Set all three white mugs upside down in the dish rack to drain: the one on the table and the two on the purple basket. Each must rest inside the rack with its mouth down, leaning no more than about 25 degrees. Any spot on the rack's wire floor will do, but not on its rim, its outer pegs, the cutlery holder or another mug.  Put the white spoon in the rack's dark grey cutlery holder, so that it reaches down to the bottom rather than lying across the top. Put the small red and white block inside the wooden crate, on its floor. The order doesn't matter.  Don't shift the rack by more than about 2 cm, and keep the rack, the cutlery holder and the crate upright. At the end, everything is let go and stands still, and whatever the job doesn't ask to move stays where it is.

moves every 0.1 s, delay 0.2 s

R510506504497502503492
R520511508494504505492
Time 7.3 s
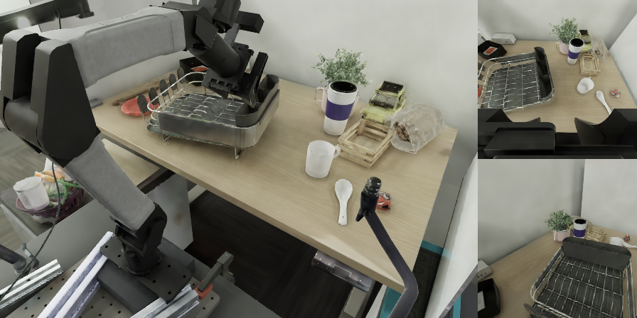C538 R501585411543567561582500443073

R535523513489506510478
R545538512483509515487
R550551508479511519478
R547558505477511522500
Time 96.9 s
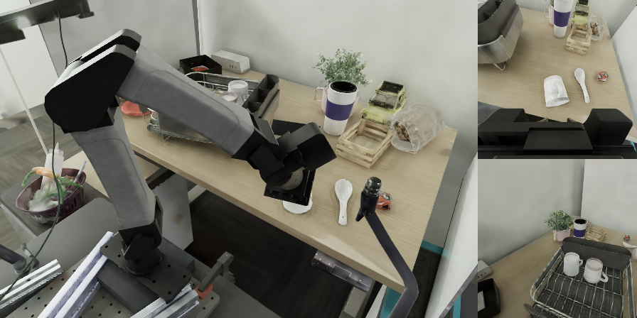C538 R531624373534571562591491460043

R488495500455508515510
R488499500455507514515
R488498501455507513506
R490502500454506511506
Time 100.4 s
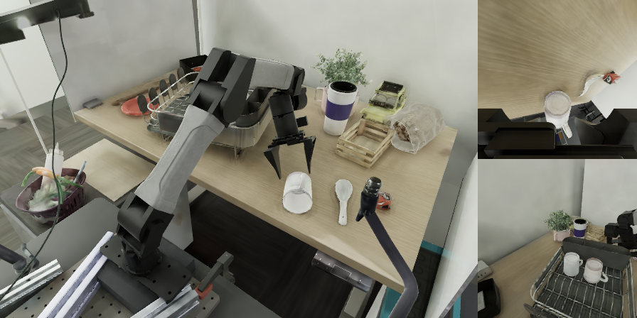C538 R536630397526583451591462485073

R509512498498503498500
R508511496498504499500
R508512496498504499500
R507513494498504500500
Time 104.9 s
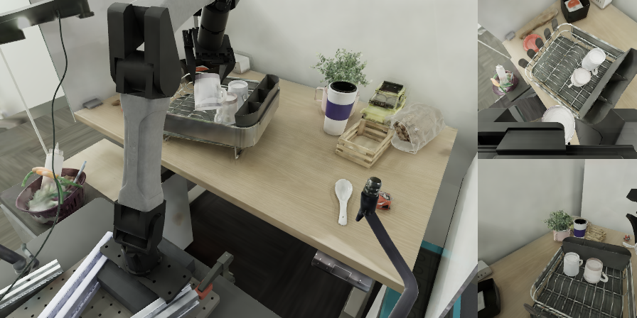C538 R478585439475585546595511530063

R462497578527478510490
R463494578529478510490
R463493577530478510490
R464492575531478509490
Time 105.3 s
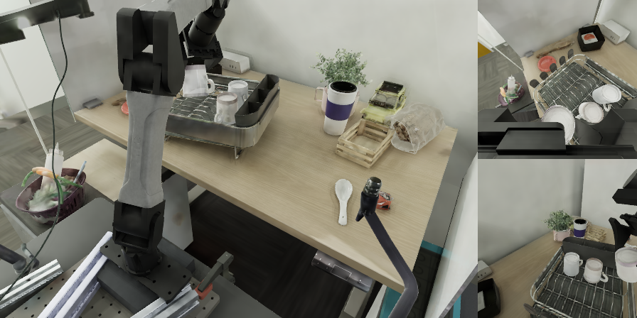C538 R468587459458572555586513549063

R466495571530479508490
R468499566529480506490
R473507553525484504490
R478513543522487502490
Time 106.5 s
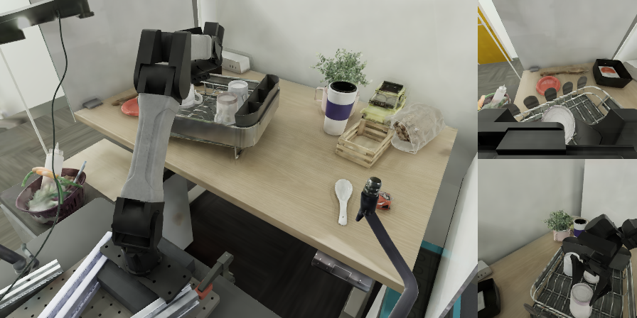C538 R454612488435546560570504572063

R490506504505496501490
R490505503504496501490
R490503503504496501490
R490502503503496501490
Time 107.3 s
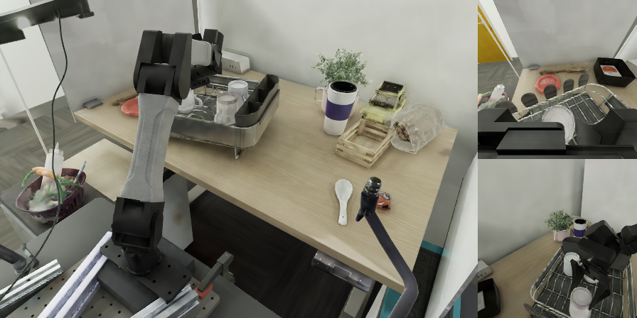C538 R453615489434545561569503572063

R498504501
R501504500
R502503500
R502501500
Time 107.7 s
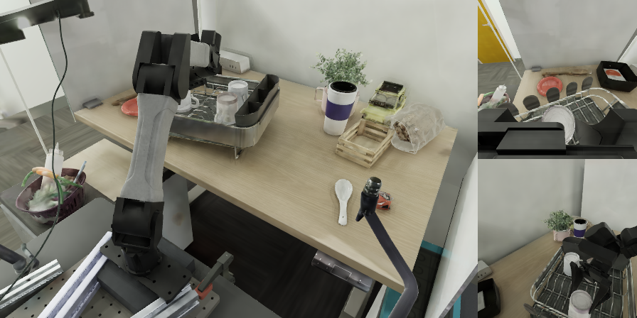C538 R451615489432543560567502574063

R502500500
R502500500
hold
hold
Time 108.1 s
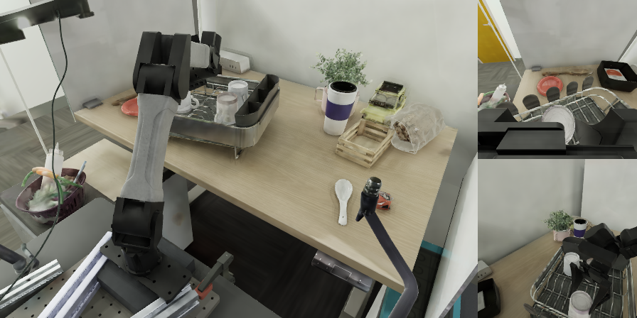C538 R451616489432543559566502575063

R501500500500501500514
R501500500500501500512
R501500500500501500512
hold
hold
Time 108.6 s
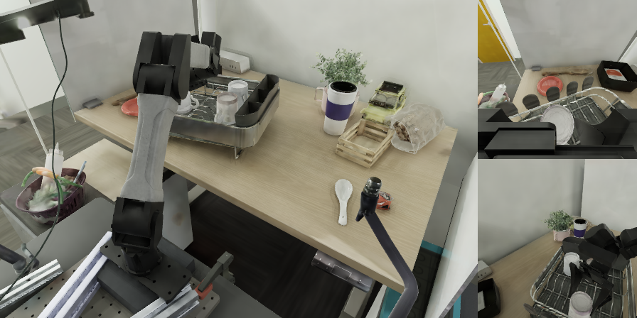C538 R451616489432542560566502575074

hold
hold
R501494498499500500500
R502489496
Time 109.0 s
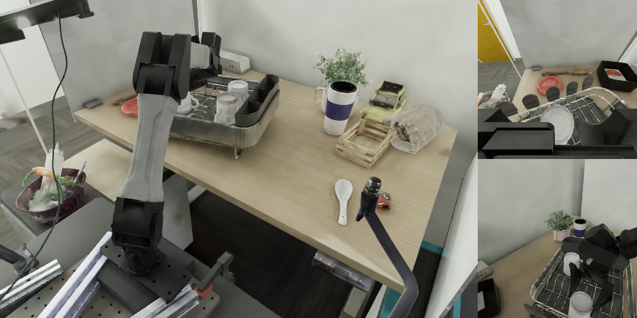C538 R451616489432542560566502575074

R503480493497500500500
R503471489496500500500
R506457486495500501500
R509447483495500501500
R520441480496502500500
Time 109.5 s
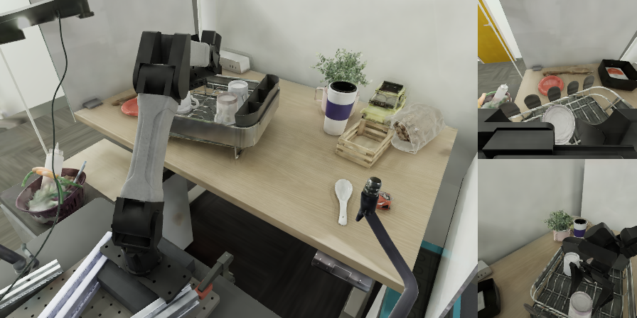C538 R451615488432544558566504575074

R527441476497504499500
R542453467496508499500
R553461459495511499500
R563468452494515498500
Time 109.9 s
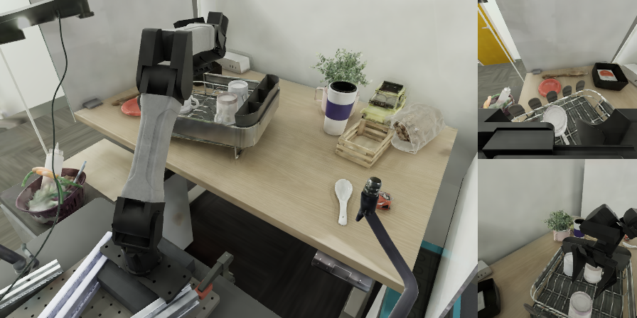C538 R457603486434545560569506572074

R568477447493517498500
R568486443492518498500
R567492442491519497500
R566496442491520497500
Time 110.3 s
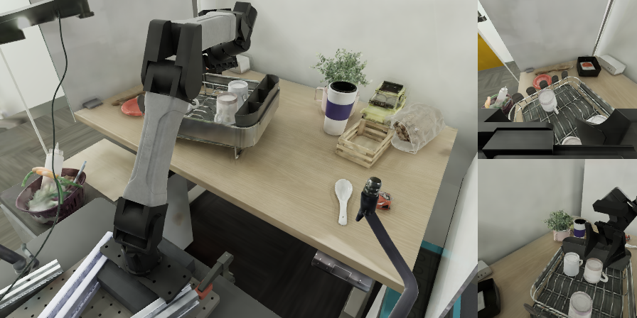C538 R479595475444548568580508560074

R566496441492520497500
R565496441492520496500
R564496440492521496500
R562498439492521495500
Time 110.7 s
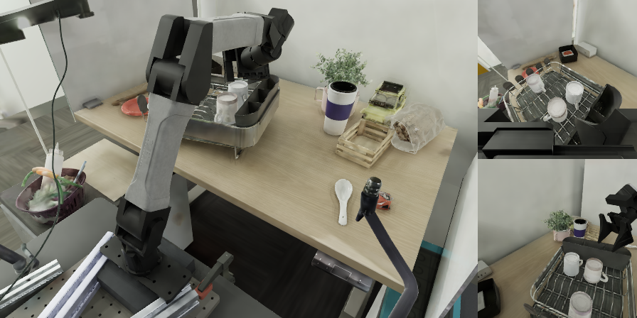C538 R502596459460553575591512540074

R560500438492521496500
R560503438492521496500
R560505438492521495500
R559509438492521495500
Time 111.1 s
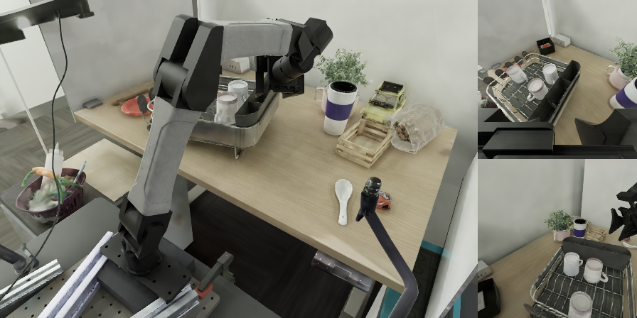C538 R525599442479557579598512518074

R559511439492521495500
R560513440492521494500
R562517441492522494500
R564525442492522494500
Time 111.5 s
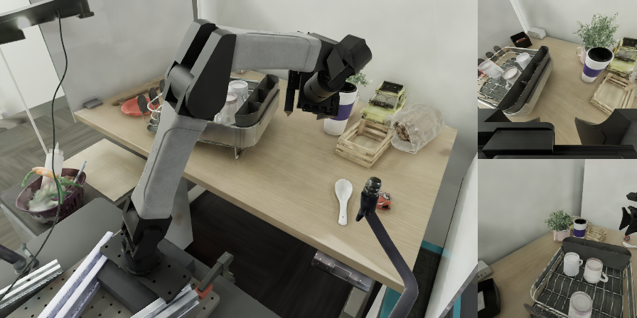C538 R544603423498563578599511494074

R565533443492522496500
R564541443492522497500
R564542443492523497500
R560540445493522497500
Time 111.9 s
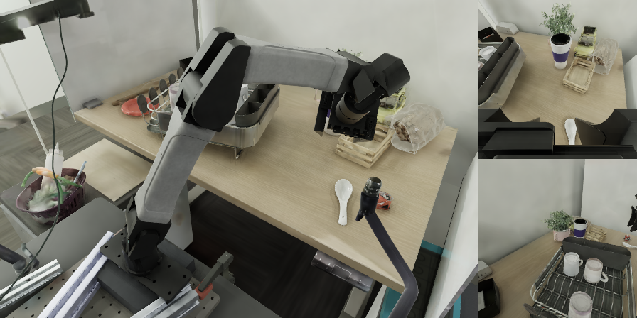C538 R563609405517566573596506472074

R558538448493521497500
R547532457495517498500
R539526465496513498500
R526510479497508497500
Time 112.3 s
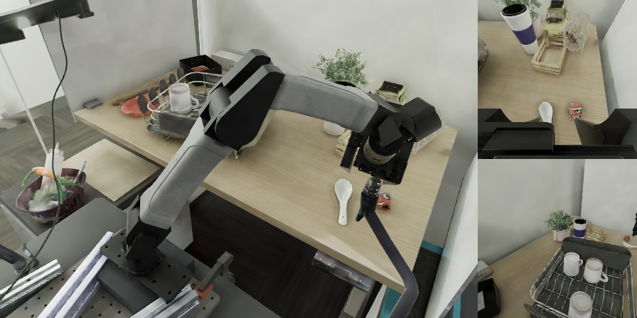C538 R578626388530571563588505453074

R519499490498505496500
R514491496498503495500
R513490497499503496500
R512491497499503496500
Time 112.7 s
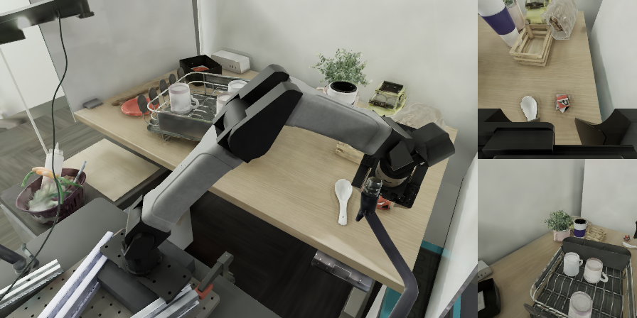C538 R583633381533573560584505447074

R511491497498503497500
R509493498499502497500
R505497498
R500502498
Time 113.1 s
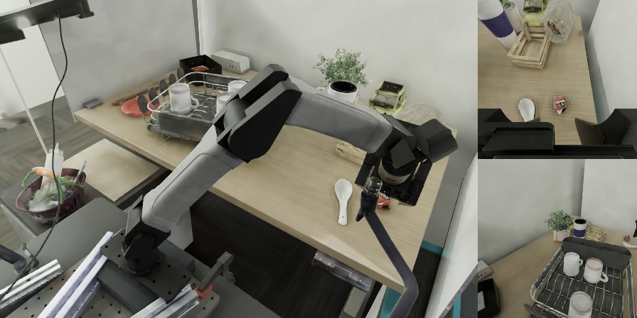C538 R586630381536572559584502445074

R498504499
R498504500
R498503500
R498503500
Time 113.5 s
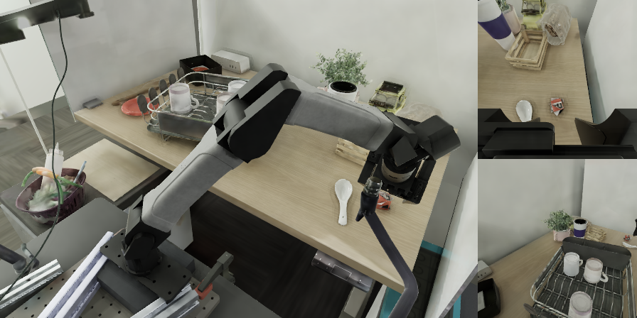C538 R587630381538572558583501445074

R498503500
R498503500
R498503500
R498503500
R498502501
R498502501
R498502500
R499506502500497501500
R500510505499494501500
R502515510499489501500
R504516513500485501500
R503511515501483500500
R500508516502484500500
R497505516502485501500
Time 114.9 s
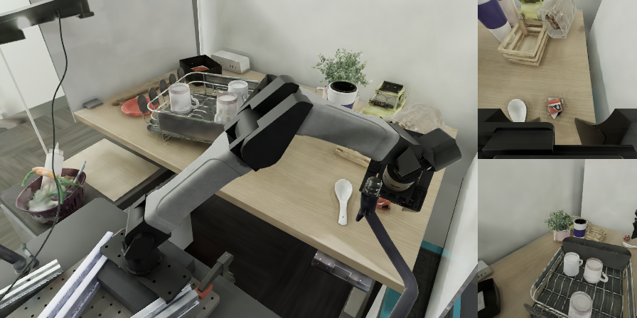C538 R590637381533574559586501449074

R495500514502489501500
R495498513502491501500
R495498512502493501500
R498499512503493500500
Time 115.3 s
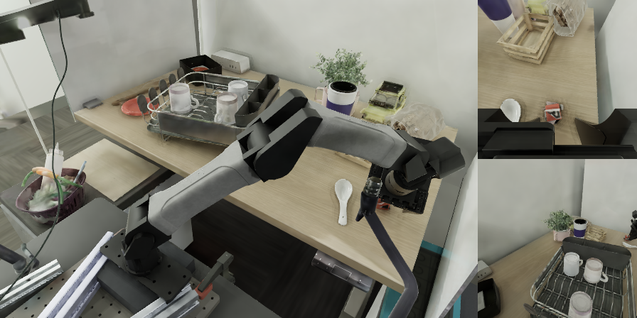C538 R591641383528574561591501458074

R498500512503494500500
R497501512502495500500
R498500512502495500500
R499496512502495499500
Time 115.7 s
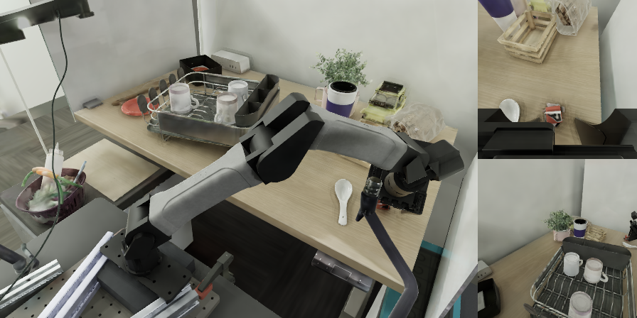C538 R592643384526574562591501460074

R500494510502496499500
R499493509502496499495
R498493509502496499495
R498493509502496500492
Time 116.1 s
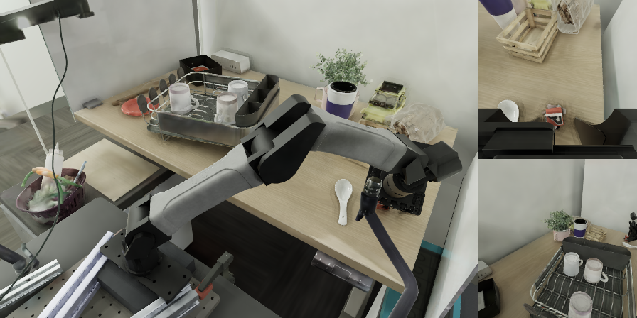C538 R592644385526574562592502460073

R498493508502496500492
R498494507502497500495
R496496505502498501492
R496499502501499501492
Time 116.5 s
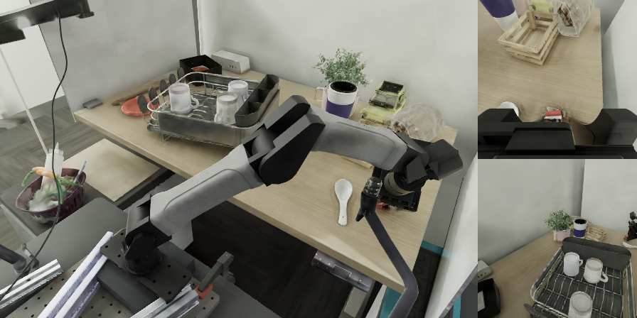C538 R592643386526573563592501462058

R497499500500499501492
R498499499500500500492
R499499499500500500492
R501498499500500500492
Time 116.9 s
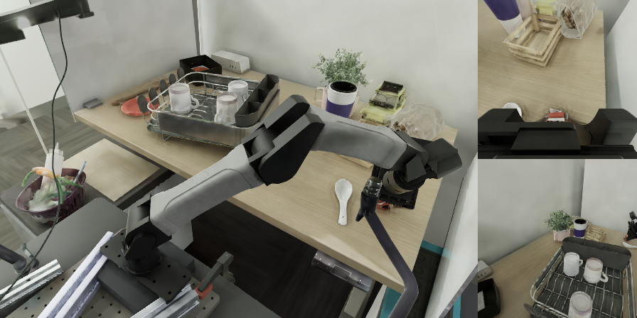C538 R591643387524572565593502463042

R501499499500500500492
R501498499500500500492
R501499499500501500492
R502499499500501499492
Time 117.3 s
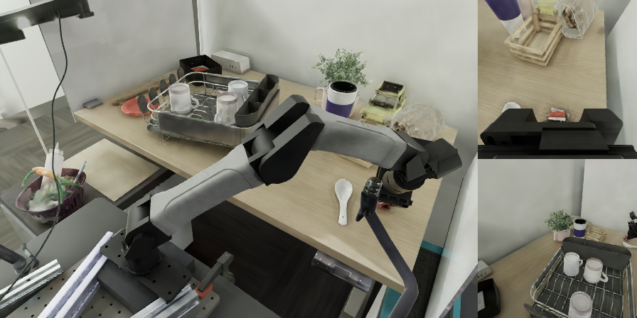C538 R591643387523572565593503464028

R502499499500501499492
R502499499500500499495
R502499499500501499495
R502499499500500499506
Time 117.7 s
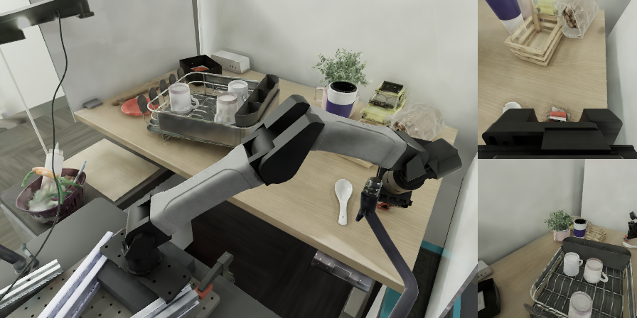C538 R591643387523573565593503464026

R502499499
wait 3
R502491503500502500500
R502482506500503500500
R506469517501508500500
R508459529501512500500
R510453545503518499500
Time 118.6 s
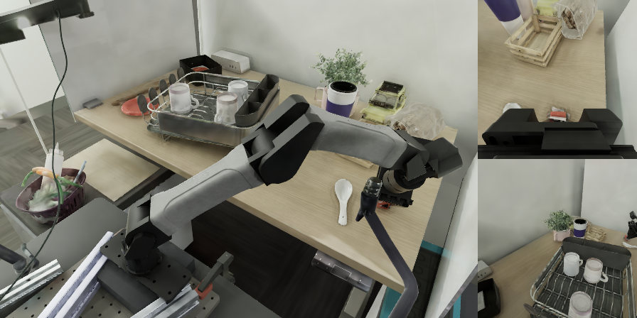C538 R592642388524572565593503463026

R510452555504522498500
R510455561505525496500
R517450563507526492500
R522447564509527487500
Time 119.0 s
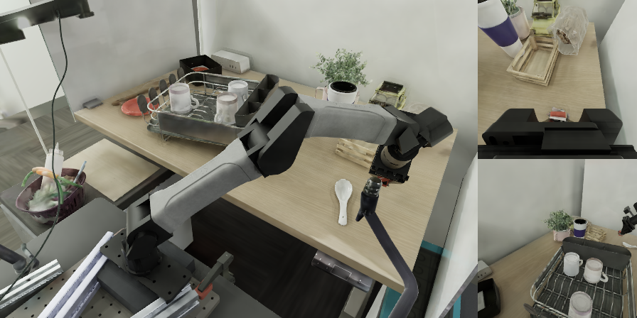C538 R592634402530571563588505452026

R524449564511527485500
R520466560511525486500
R516480558510523488500
R515498547508518491500
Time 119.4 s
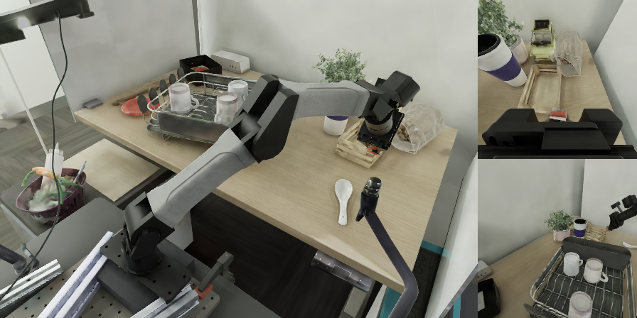C538 R593624425546565560578502438026

R515516537506513494500
R513531520503509497500
R512537510501507499500
R513533501501506499500
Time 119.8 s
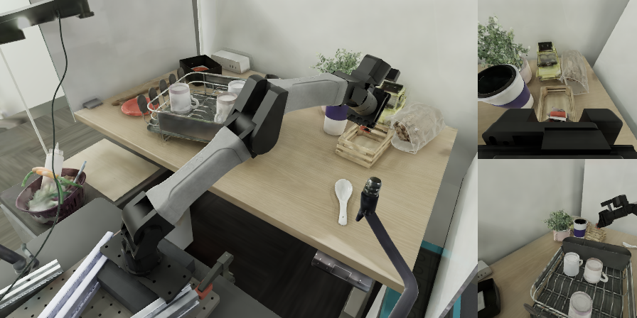C538 R593622443558555560572500431026

R512527500501505498500
R509522499501505499500
R507522498500505500500
R505521497499504501500
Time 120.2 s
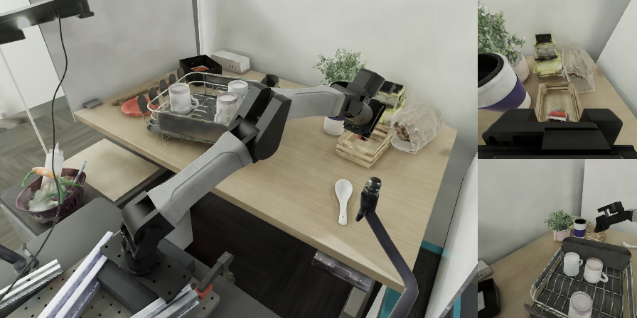C538 R595630445559555559571500429026

R504522496499504501500
R503519496499504501500
R504516496499504501500
R504513497499504501500
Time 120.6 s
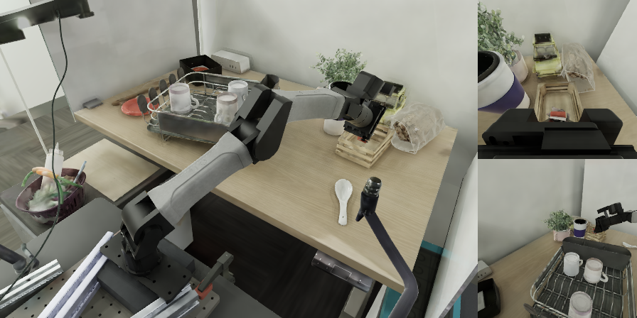C538 R595632445559555559570500429026

R505511497499504500500
R504509497500503500500
R504504499
R503498500
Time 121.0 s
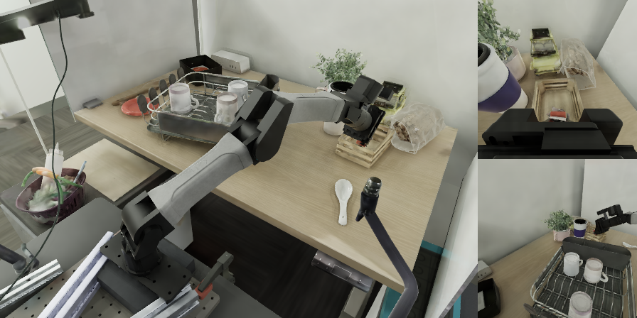C538 R595636444559557557569500428026

R502499500
hold
hold
R499502499
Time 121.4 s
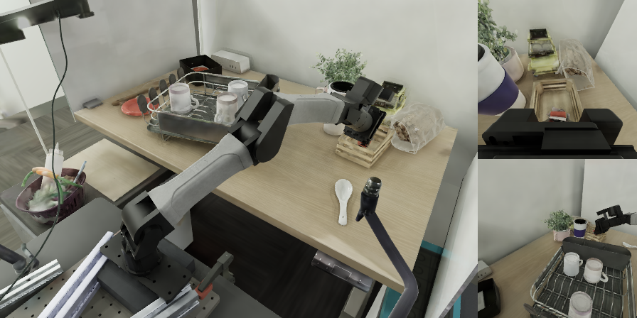C538 R596635445561555557568500427026

R499502499
R499502499
R499502499
R499502499
R499502499
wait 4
